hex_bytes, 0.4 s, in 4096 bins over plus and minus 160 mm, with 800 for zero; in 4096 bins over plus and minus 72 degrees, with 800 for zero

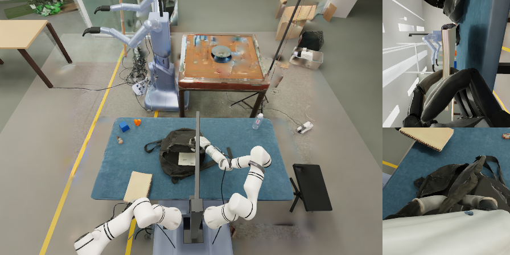R 4 1165 625, -69 70 -18, -32 -7 94, 16, tips 8 105 106, -4 127 138, -16 83 83, -30 82 72, -46 85 63. L -362 1332 338, 10 -4 99, 0 100 4, 6, tips 15 95 114, 38 111 137, 36 81 84, 45 81 67, 59 83 57. Camera 1399, 0 82 57, 100 0 0

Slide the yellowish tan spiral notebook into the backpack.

800800800800800800FFF80080080080080080080080080080080080080080080082F7A986C8098577FAFFF800800800800800800800800800800800800800800800
